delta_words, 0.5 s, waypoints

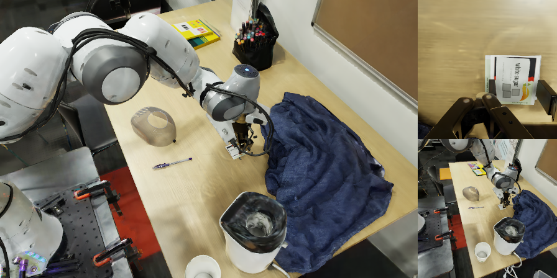R 105 884 681, 0 100 -1, -46 0 89, 52. Camera 904, 0 78 63, 100 0 0

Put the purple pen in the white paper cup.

R left 10 up 25 near 2 tipnear 2 cw 1 tipleft 7 close 1
